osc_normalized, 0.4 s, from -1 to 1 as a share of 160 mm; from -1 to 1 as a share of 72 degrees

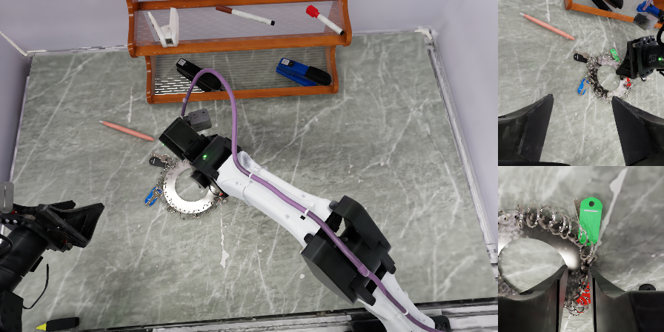R 378 70 17, 40 12 -91, 31 -95 1, 28. L 283 303 165, 86 -35 -36, -19 -90 40, 78. Camera 147 -5 748, 31 -1 -95, -7 -100 -1

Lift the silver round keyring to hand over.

[0.008, -0.003, 0.013, 0.001, 0.000, -0.002, 1.00, 0.000, 0.000, 0.000, 0.000, 0.000, 0.000, -0.83]
